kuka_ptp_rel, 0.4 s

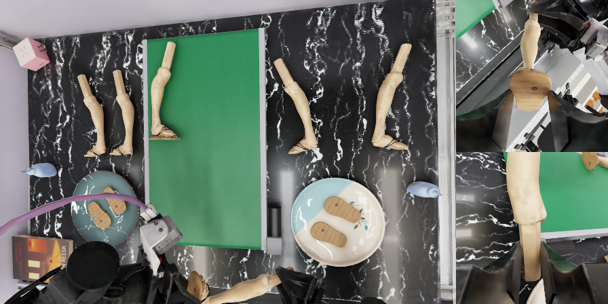R joints -11 44 14 -28 -75 -82, 177 -182 108, 32 92 -23, 88 -20 43, 21. L joints -42 101 100 -62 37 -31, 207 -33 254, -12 -69 -71, -29 -66 69, 42. Camera 453 -198 705, -1 20 -98, -1 -98 -20

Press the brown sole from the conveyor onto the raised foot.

R: GRIP(0.0)
L: PTP_REL {A1 -0.02, A2 0.07, A3 0.05, A4 -0.01, A5 -0.03, A6 0.02}
L: GRIP(0.0)
